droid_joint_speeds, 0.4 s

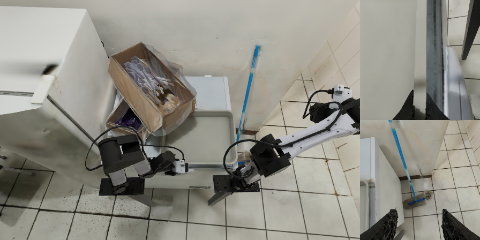R joints -71 86 105 -82 -36 -50, 198 -532 399, 68 -15 -72, -22 -98 -1, 48. L joints -68 102 12 44 -4 33, 120 -10 27, 30 -63 -72, -92 1 -40, 8. Camera -164 -18 1021, 48 1 -88, -2 -100 -2

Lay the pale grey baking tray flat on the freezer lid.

[0.00, 0.00, 0.00, 0.00, 0.00, 0.00, 0.48, -0.01, -0.14, 0.07, -0.28, 0.09, -0.04, 1.00]
